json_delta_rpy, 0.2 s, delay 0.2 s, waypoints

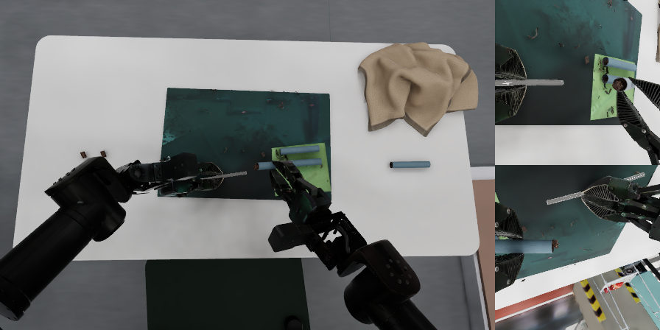R 428 -153 85, 77 37 -52, 63 -29 72, 17. L 427 -15 15, 4 -71 -71, -100 -6 0, 6. Camera 308 -34 850, 17 -7 -98, -10 -99 5

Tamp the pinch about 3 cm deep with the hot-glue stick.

{"right": {"position": {"x": 0.1, "y": 0.5, "z": 0.5}, "rotation": {"roll": 0.1, "pitch": 0.0, "yaw": 0.0}, "grip": 0.11}, "left": {"position": {"x": 0.2, "y": 2.0, "z": 6.0}, "rotation": {"roll": -0.1, "pitch": 0.0, "yaw": -0.1}, "grip": 0.00}}
